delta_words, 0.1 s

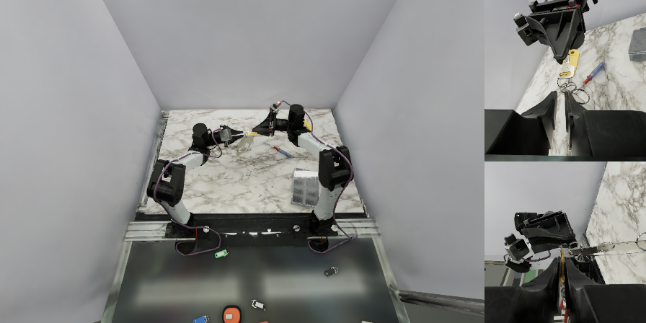R 64 700 575, -98 7 17, 10 98 16, 3. L -3 715 558, 97 -5 25, 25 41 -88, 9. Camera 952, 0 87 50, 100 0 0

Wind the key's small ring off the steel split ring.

R right 0 tipaway 0 close 3 L right 4 down 1 away 2 tipaway 0 close 1
